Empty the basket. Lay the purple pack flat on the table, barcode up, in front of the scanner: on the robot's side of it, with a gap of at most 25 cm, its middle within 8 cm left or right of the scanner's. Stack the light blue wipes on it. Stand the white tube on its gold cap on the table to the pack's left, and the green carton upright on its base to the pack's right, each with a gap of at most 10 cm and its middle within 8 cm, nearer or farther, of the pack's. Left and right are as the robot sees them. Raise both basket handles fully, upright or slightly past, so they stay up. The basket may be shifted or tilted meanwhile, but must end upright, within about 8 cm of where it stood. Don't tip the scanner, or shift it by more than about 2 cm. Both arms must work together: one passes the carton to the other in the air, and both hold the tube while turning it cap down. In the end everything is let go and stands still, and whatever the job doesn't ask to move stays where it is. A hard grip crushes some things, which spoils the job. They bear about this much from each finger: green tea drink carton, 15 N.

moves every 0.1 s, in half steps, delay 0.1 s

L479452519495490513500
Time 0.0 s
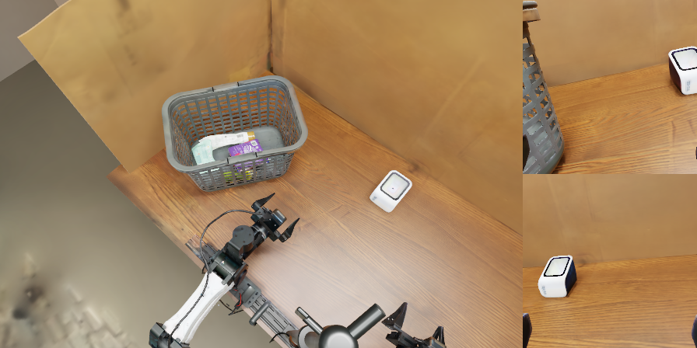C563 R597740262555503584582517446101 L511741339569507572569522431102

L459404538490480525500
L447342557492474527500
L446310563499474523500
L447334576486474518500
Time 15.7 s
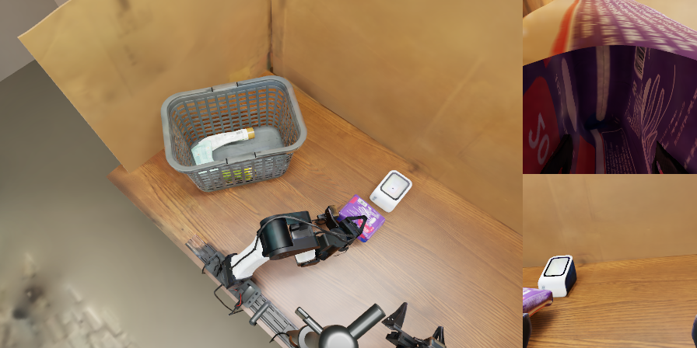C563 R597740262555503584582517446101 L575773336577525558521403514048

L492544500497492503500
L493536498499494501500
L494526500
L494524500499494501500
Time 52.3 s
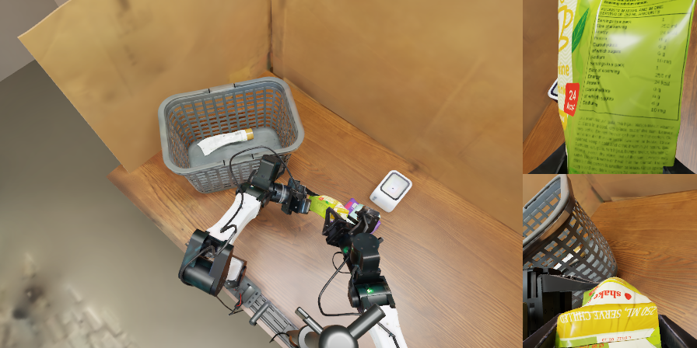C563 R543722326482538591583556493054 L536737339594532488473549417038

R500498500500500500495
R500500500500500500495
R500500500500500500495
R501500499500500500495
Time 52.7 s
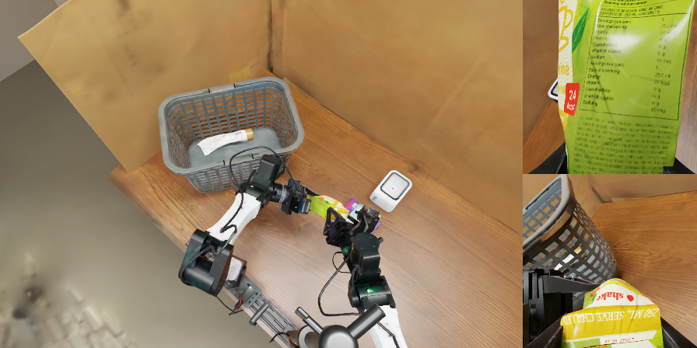C563 R544721326482538591583556493047 L536737339594532488473549417038

R500500500500500500495
R500500500500500500495
R500500500500500500495
hold
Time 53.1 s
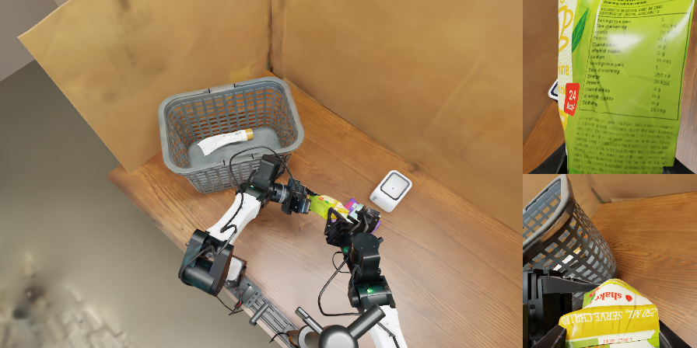C563 R544721326483537591583556493042 L536737339594532488473549417038

hold
hold
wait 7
L494498500500500500519
L489496500500500500519
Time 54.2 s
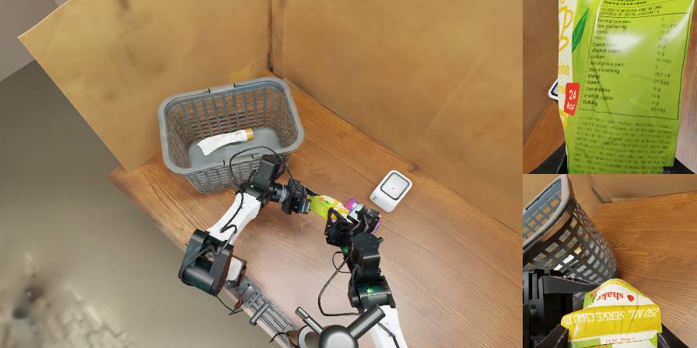C563 R544721326483537591583556493041 L536737339594532488473548417047

L470488503500498500516
L450476511503496500507
L433454521503486503500
L424436526505480506500
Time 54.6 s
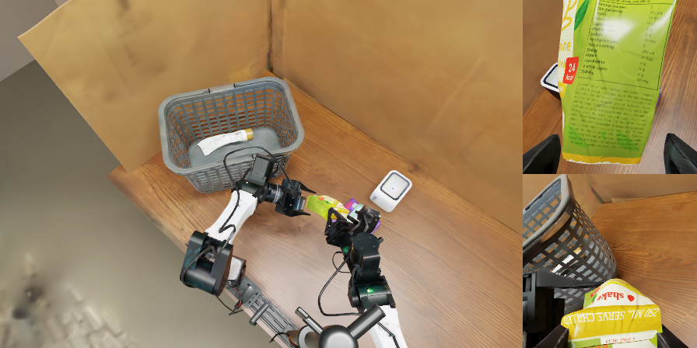C563 R544721326483537591583556493041 L528736340593535489475538411063

R543512493493512487500 L423418538501464513500
R586524487484524474500 L427412548496452520500
R618528478478530461500 L428410558486436523500
R637516478481534455500 L428414566473424524500
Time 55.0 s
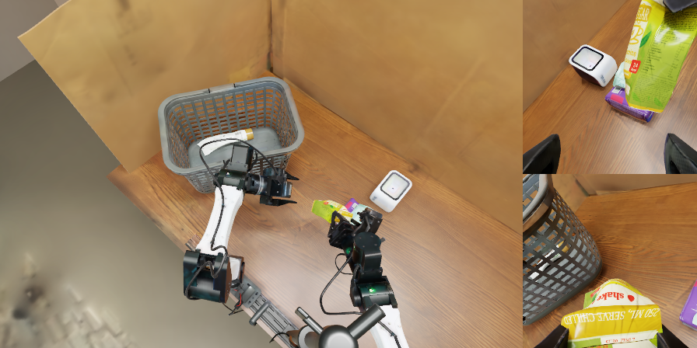C563 R552728324493549587586547481041 L516720347591541508493534406063

R637508475481532450500 L427426572459416521500
R634510472477530448500 L427436578451412515500
R633518470470526449500 L430458583444410507500
R633528470464522452500 L431478590439408502500
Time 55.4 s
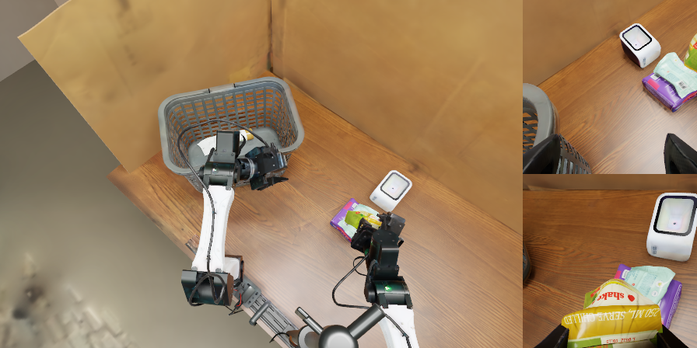C563 R570731320515558580590526464041 L508706356581550531523522405063

R623552471458518463500 L431500590435410494500
R613568472455514471500 L432508589435410492500
R593582480455508487500 L435520586436412486500
R579590485456506499500 L438526584436412483500
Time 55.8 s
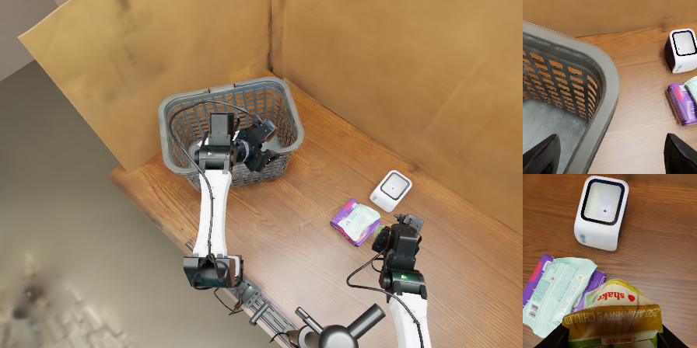C563 R589740315532571562588502452041 L499703370567560545560494420063

R556590490466502510500 L437534579436412480500
R536588494475500514500 L437538577437412479500
R516572496484498512500 L439544575439412478500
R506558497490496509500 L440550574442414478500
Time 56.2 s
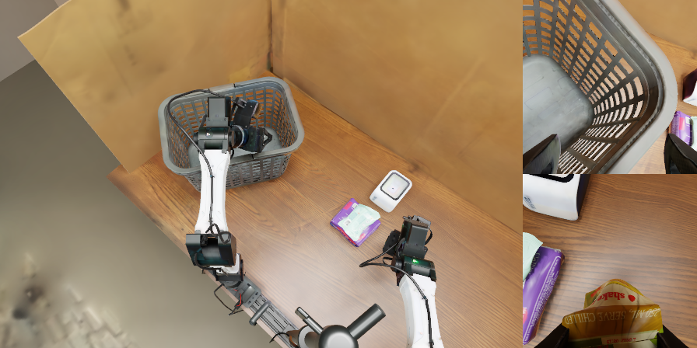C563 R599757313530584545586496450041 L491708384553569548584463461063

R501538499495496507500 L440556571443414476500
R502530496 L439560567443412476500
R500526492 L441562563444412475500
R499526487494500503500 L442566561446412474500
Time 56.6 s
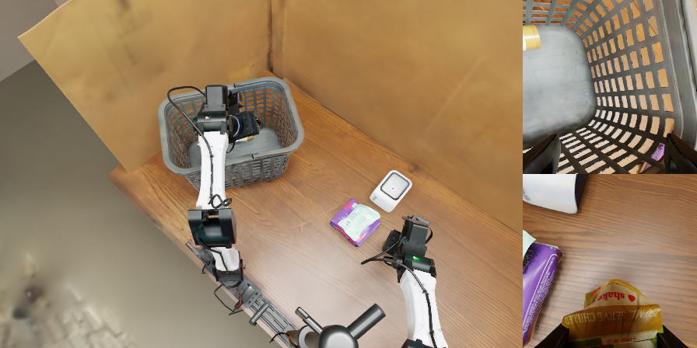C563 R599759315529584546587497451041 L485715394545576547585448502063

R499526484494500503500 L442570558446410474500
R499526484494500503500 L442572556446410474500
R499526484493500504500 L441576554449410474500
R498526483491500502500 L441578554452410474500
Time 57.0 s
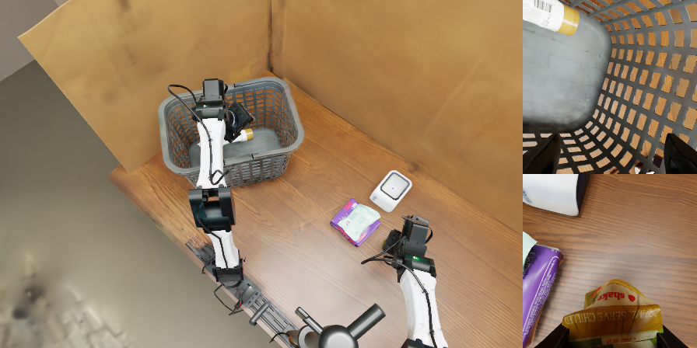C563 R600759315528584546587498451041 L478727404539582541562443554063

R499526484493500501500 L440582553453408475500
R498520486494500503500 L441584554453408475500
R499512493 L441586557456406475500
L438590560459406476500
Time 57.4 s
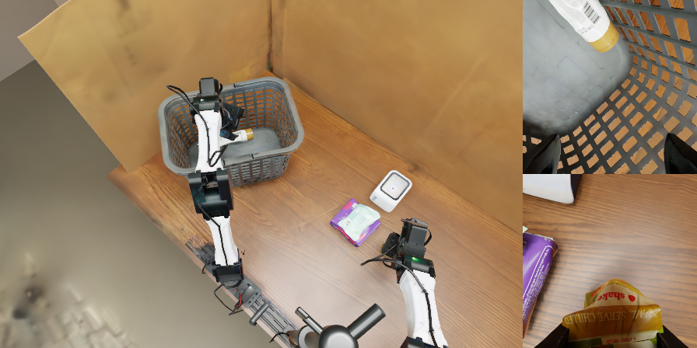C563 R599762313527586544587497451041 L472739412536586536524454586063

L441586554464412479500
L444580549467418482500
L455562536475436488500
L461548528480450493500
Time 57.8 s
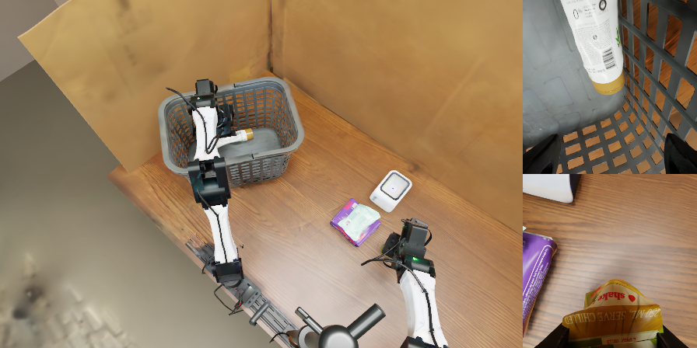C563 R599763313527586544587497451041 L466751419534588534484470594063

L470532517487466498500
L474522510491478502500
L476518506494486505500
L477518505495490507500
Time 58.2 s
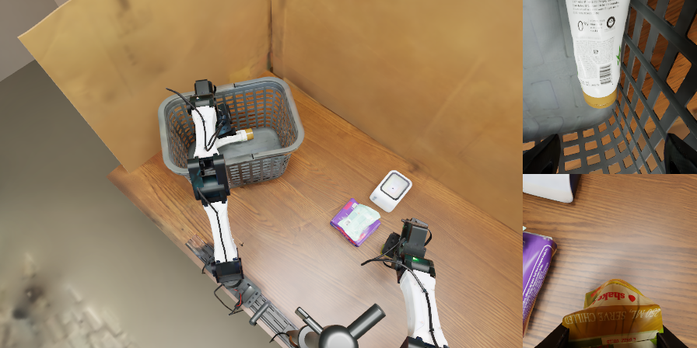C563 R599763313527586544587497451041 L465752421533588534473474593063

L477520505495492507500
L479522503495492507500
L481518503495494507500
L487512501497496506500
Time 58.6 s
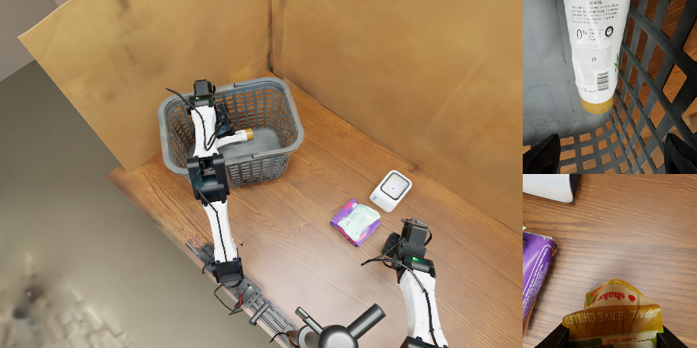C563 R599763313527586543587497451041 L463754421531589534471475592063

L494506500
hold
hold
hold
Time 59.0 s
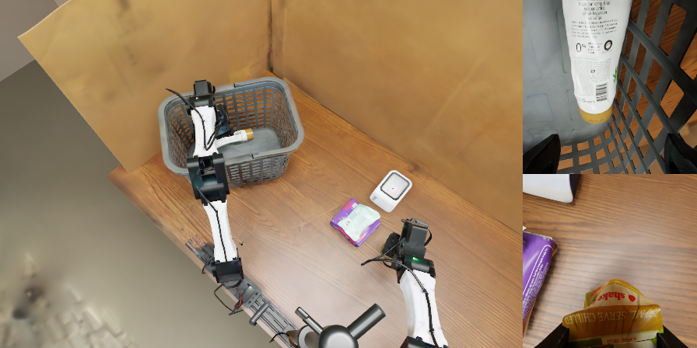C563 R599763313527586543587497451041 L462755421529590533471475592063

hold
R500504500 L506534497506498503500
R500512500 L509568495511494506500
R500512500500500500527 L514586479505492506500
R500508500500500500527 L514568477505492506500
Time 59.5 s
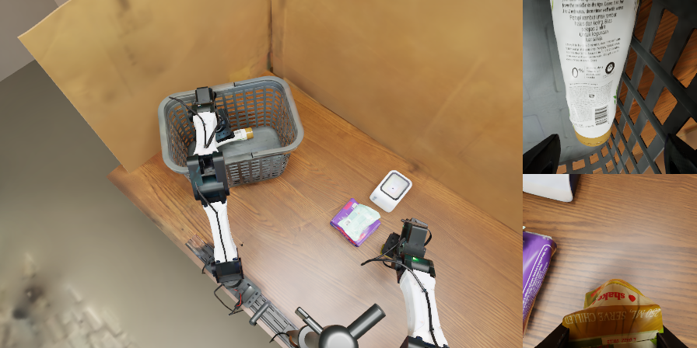C563 R599764313527586543587497451054 L461768422526589538468470590063

R497480494501500499514 L520538487508496506500
R493452487 L524520494508498506500
R487426480 L524510502506500503500
R485392487510500496500 L524510505
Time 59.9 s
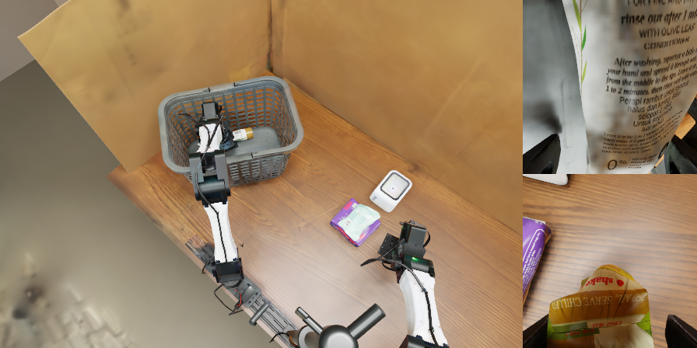C563 R598765308525590536587495451068 L463778422522588542467467588063

R483368494519500494500 L522516507
R482360495522500494500 L522524509
R478376491519500494500 L521528505
R475390493517500495500 L518528502
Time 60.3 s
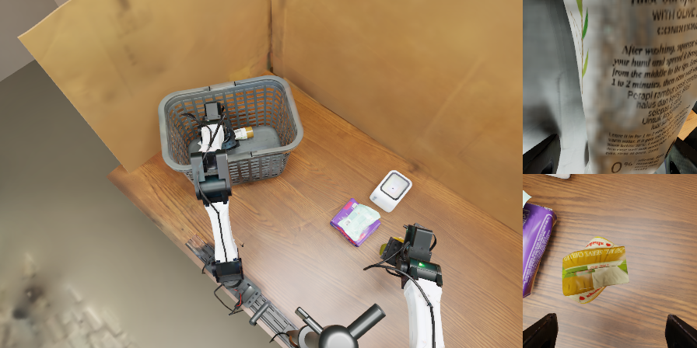C563 R595751303525589537587496451068 L464779424522588543466466588063

R482410498516502494500 L517520501
R487424501516502494500 L516520499
R494436505516504494500 L516520499499504501494
R497444508514504495500 L516520499499504501494
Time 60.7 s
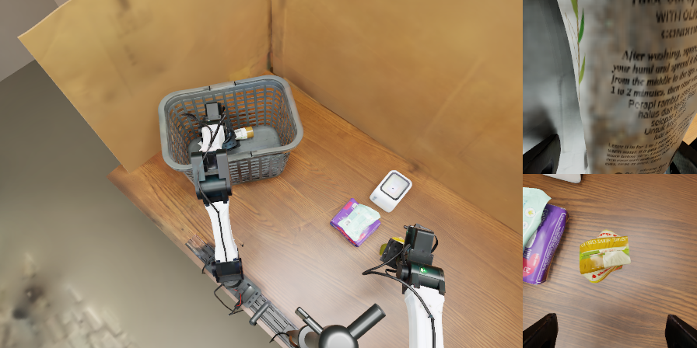C563 R593745301525589538587496452068 L464779424522587543466465587061

R500448511514504495500 L516520496499504501488
R500450511514502495500 L513520493496502501488
R500452511513502493500 L510518491494502500488
R500452511513502493500 L505516487494500500488
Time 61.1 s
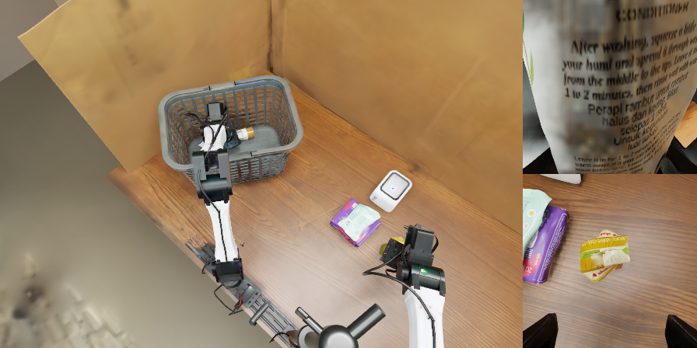C563 R593744301526588539587496451068 L465779426522587545467464587044

R500458508512502495500 L503514489494500500488
R500474503507502496500 L502514490494500500488
R500490500 L502512490494500500488
L502512490494500500488
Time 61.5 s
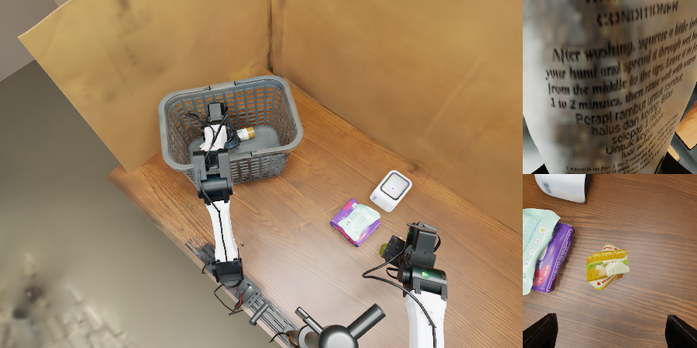C563 R593738302528586543587497450068 L466780426522587544467464587036

L500512492496500498488
L500510492497500500494
L500510492497500500494
L504484480497504500494
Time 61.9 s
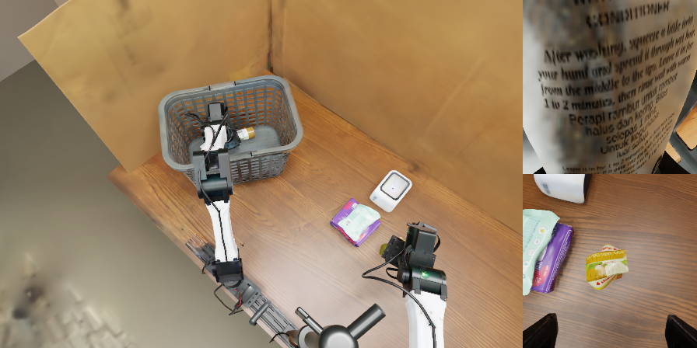C563 R593739302528586543587497450068 L466780425522587544467464587035

L506458471497508500504
L506440468497510500500
L507426472503512500500
L506418492511512500500
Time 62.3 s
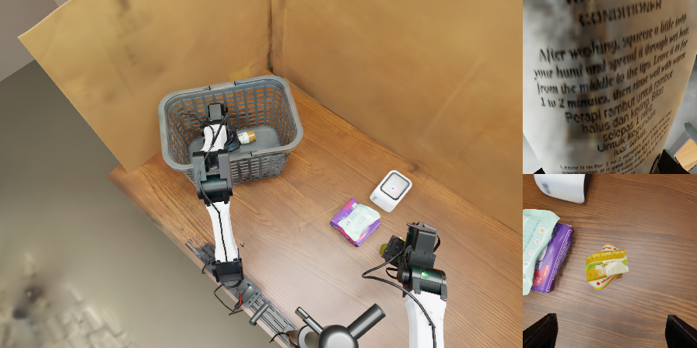C563 R593739302528586543587497450068 L466780419523590536469472591035

L504412502516510499500
L501412513520508501500
L501412518521506500500
L500412524524506500500
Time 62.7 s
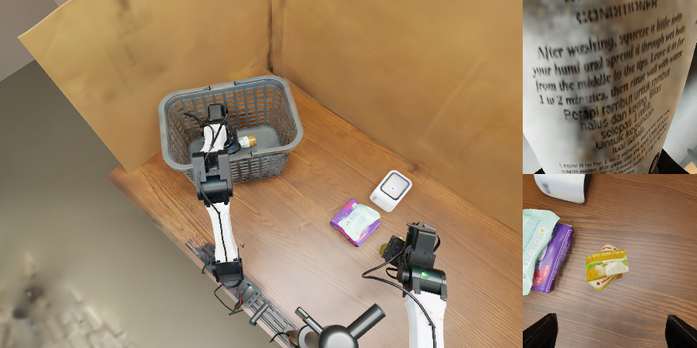C563 R593739302528586543587497450068 L467780416524592532471475593035

L500412524524506500500
L500412524524504500500
L500412524524504500500
L499420523523504498500
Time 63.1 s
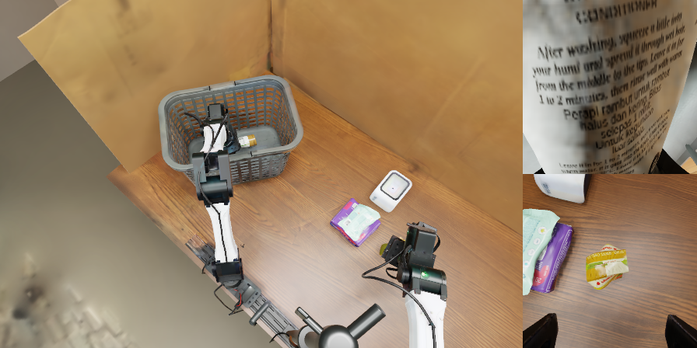C563 R593739302528586543587497450068 L467777417523591534472473592035

L501438518517502498500
L499464514511502498500
L498482513507500499500
L498490510
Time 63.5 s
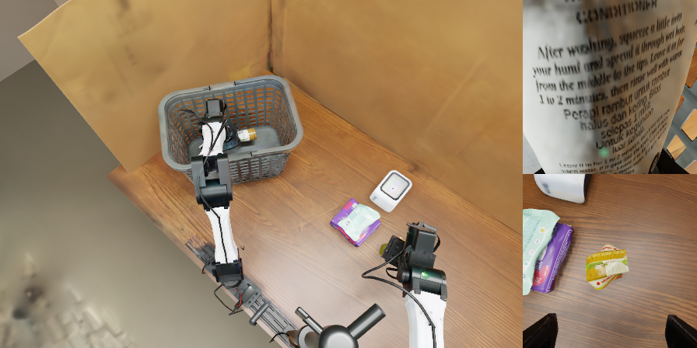C563 R593739302528586543587497450068 L467770418525589539474467591035

L497492508
L497494506
L500496503
hold
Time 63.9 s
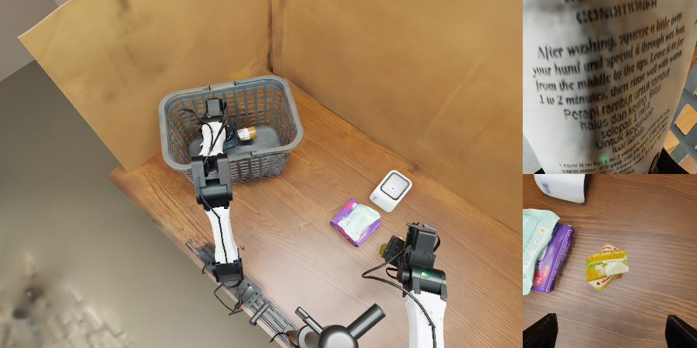C563 R593739302528586543587497450068 L467769419525588540474466590034

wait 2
L513448488502502493500
L527398476503504489500
L544356465509508483500
L554338467515514481500
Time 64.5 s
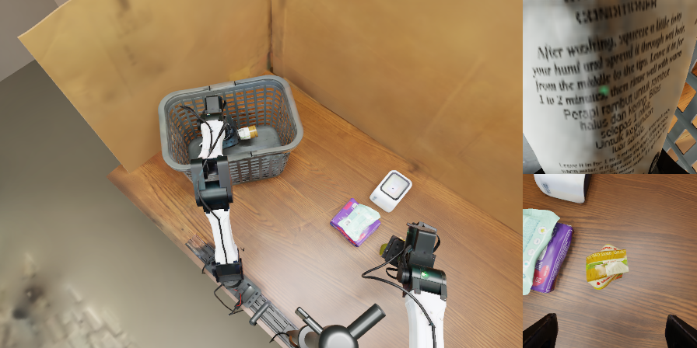C563 R593739302528586543587497450068 L469757416529587541474466590034

L570352455514522479500
L581372450512528481500
L587386442513538485500
L592388437518544487500
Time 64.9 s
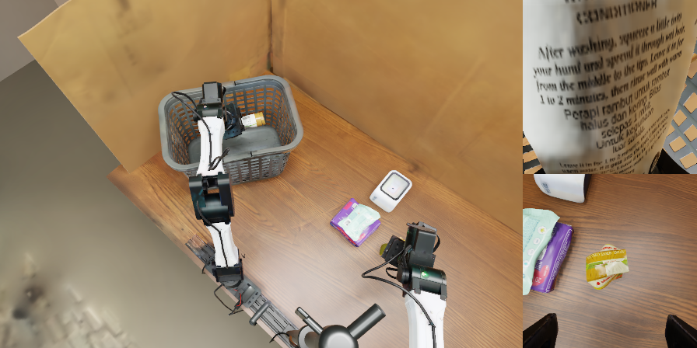C563 R593739302528586543587497450068 L479731409541580545481460589034

L594390430524552491500
L597394422529558493500
L600410414533566497500
L600422411535572500500
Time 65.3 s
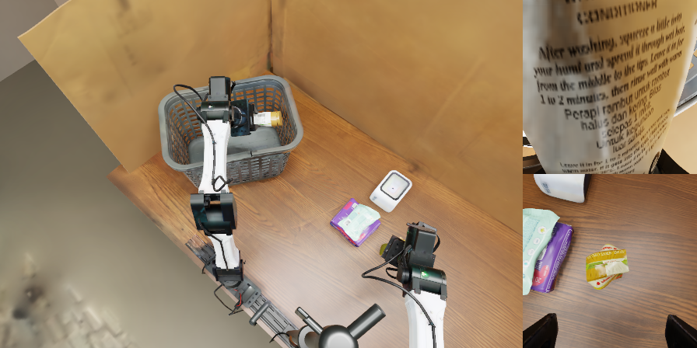C563 R593739302528586543587497450068 L493712397555571543503446584034

L599448407536578507500
L596464404539582510500
L592486402539586513500
L588504401539588513500
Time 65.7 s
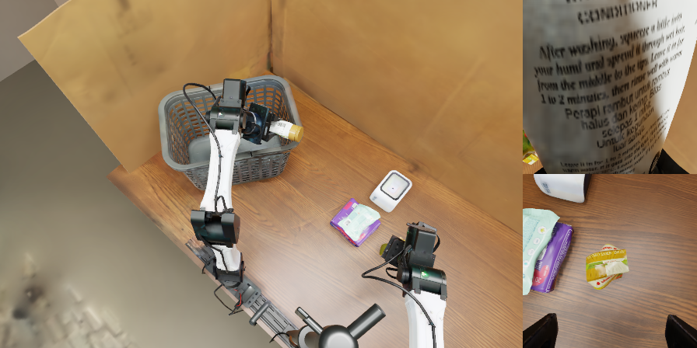C563 R593739302528586543587497450068 L507702384567566534532433567034

L585526398535590511500
L582544395532590511500
R474492516506492527500 L580560392527592508500
R448484532512484551500 L579566387524592505500
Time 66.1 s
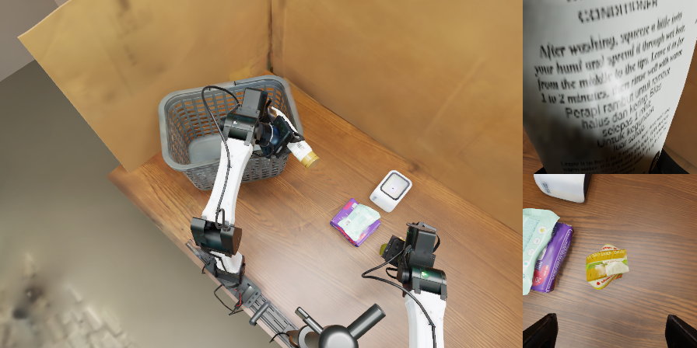C563 R592739303526586543587498451068 L522703365575565512561425526034

R424476545518478573500 L576576382517592498500
R417474546518478584500 L573580376510590493500
R410470544516476591500 L568588370496586490500
R406466543514474593500 L567590366486582488500
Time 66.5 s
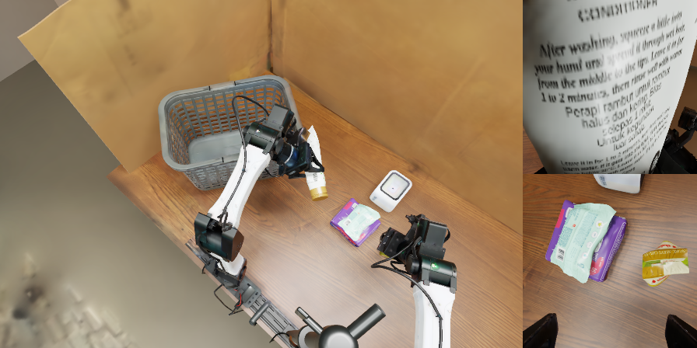C563 R581735310489586549586533461068 L535713346575564482563423490034

R408462538514474593500 L561596365475576485500
R411456536513476594500 L560604367465572486500
R422456528512478587500 L552604382462560488500
R431456522508480580500 L544594394461550490500
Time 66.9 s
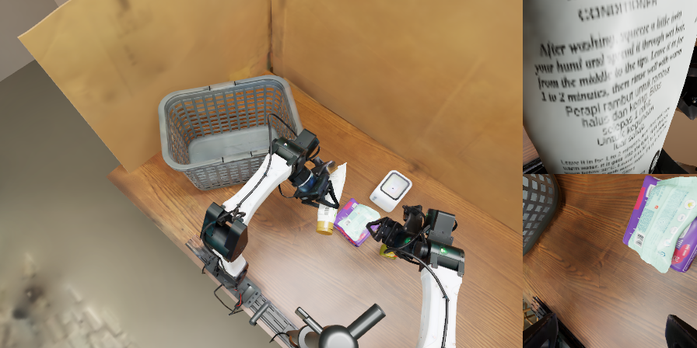C563 R569732316449571549568568472068 L544726324565556448551418476034

R450460513507486564500 L530570421468536492500
R464462511506490548500 L521554440472526493500
R481470503506494533500 L513540464480514496500
R491476502505498520500 L507532478482508501500
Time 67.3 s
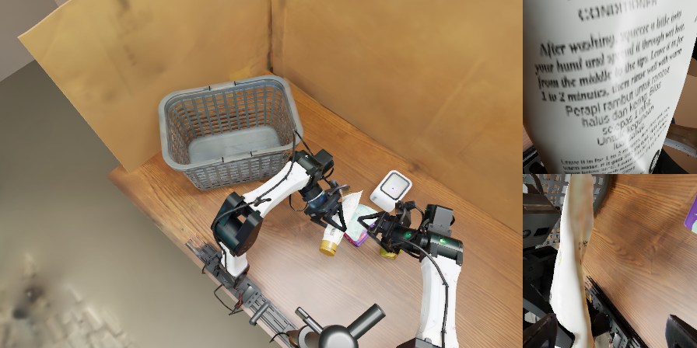C563 R562728318430555546550583476068 L548732315559547434542413475034

R499484499504500513500 L503528486483504505500
R503490500501500510500 L502530487484504506500
R504490499502500509500 L500530489484502509500
R506492500501500507500 L500530489484502509500
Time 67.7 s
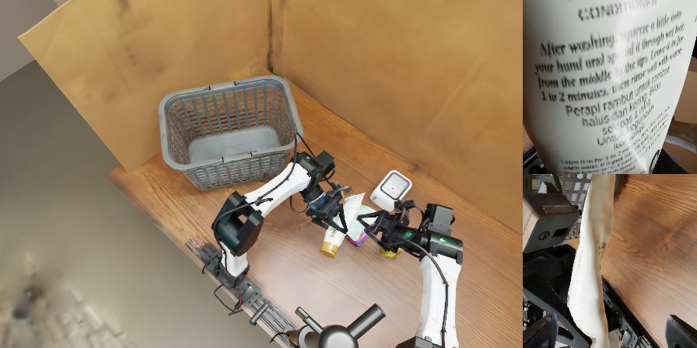C563 R562727318428552546547585477068 L549732314559546433541412476034

R504496499 L500526489486502508500
L500514492493502504500
L499506496
hold
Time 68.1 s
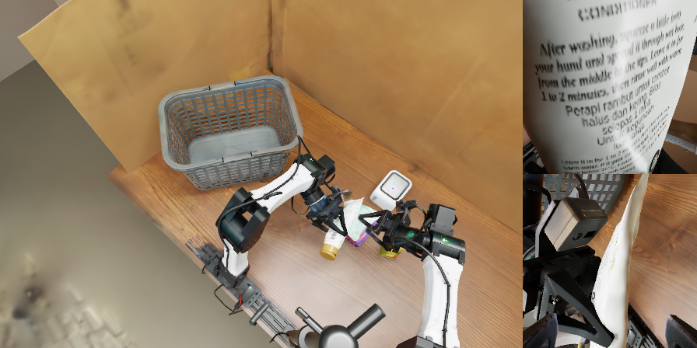C563 R562726318427550547545586477068 L549735313557544430543412480034

hold
hold
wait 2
R477518519501500499494
R453538535501502499494
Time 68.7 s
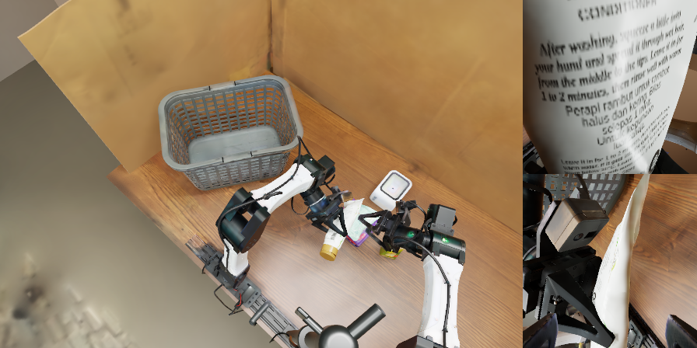C563 R563726320428549548546587480066 L549735313557544430543412480034

R441554533494502500488
R431566517480504505488
R453550511483506502492
R470544506483506502500
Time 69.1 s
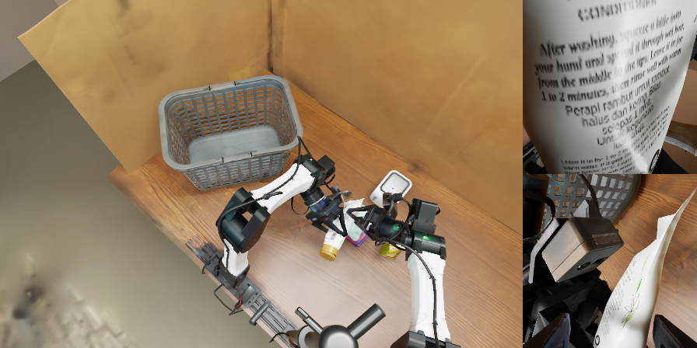C563 R554731326427548549546587484051 L549735313557544430543412480034

R483538499486506502500
R489534497487504501500
R492532494487504501494
R492530494489502500494
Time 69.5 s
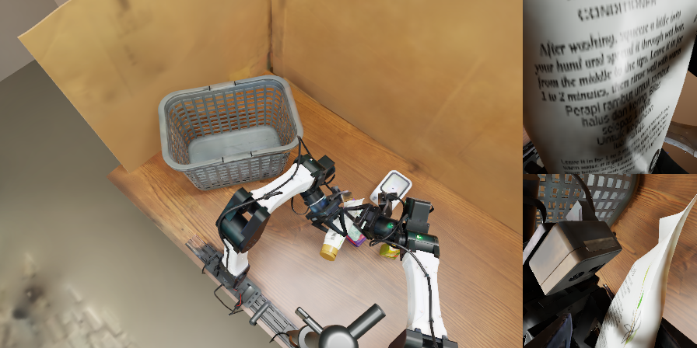C563 R553732327427548549545587482047 L549735313557544430543412480034

R490528493489502500488
R490528493490502498488
R493524493492502500488
R496514496494502500488
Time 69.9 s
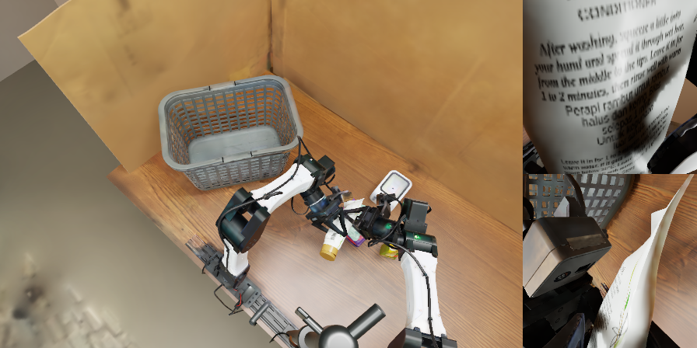C563 R552735326428550547545586478031 L549735313557544430543412480034

R500504500500502500488
R501504499499502499491
R503504497500502497493 L503496500
R504502499500500497495 L503494500
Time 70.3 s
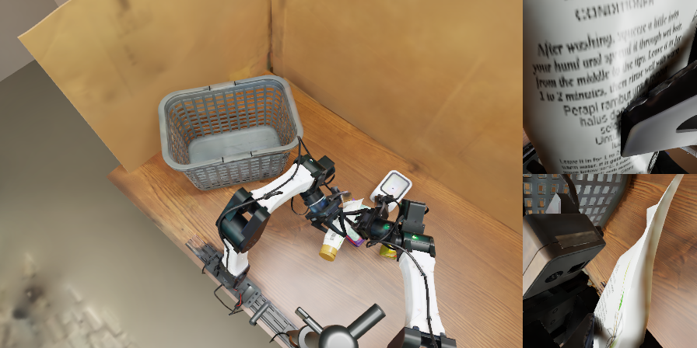C563 R551735326427550547544587477020 L549736313556545430544412479034

L503494500
L503494500
R503496500507500493507 L503494500506500495500
R503492500517500489500 L503494500513500491500
R501484499530500483500 L501496499526500484500
R500472494538500479500 L500490497536498480500
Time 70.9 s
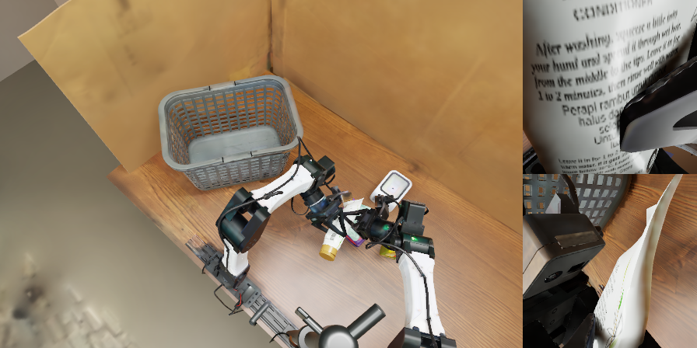C563 R552736327429549550546586481020 L549737314557546432541412476034

R495460491546498474500 L496482496545498475500
R493458490551498472500 L494480497551498475500
R492462488554498470500 L494486497553498475500
R492466486554498470500 L494490497555498474500
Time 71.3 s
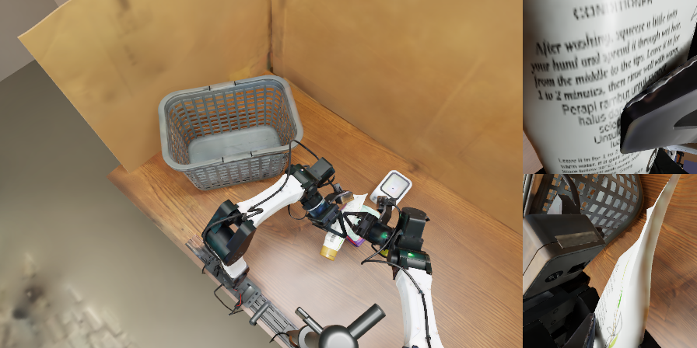C563 R552731326437542565559580506020 L550737314565553446527417451034

R489470483555498468500 L494492497555498474500
R489470483557498467500 L494492497558498474500
R488470481555498466500 L494492500559498473500
R487472480557498464500 L496494501559498473500
